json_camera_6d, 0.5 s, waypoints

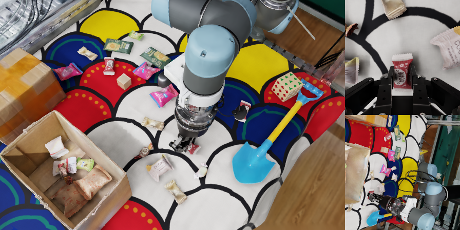R 43 78 793, -4 49 87, 69 -62 38, 28. Camera 744, 4 -49 -87
{"arm": {"position": [0.043, 0.078, 0.793], "rotation": [-0.722, -0.619, 0.310, 0.691, -0.616, 0.379], "gripper": 0.028}}

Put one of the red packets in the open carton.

{"arm": {"position": [0.041, 0.031, 0.703], "rotation": [-0.724, -0.599, 0.341, 0.677, -0.525, 0.516], "gripper": 0.029}}
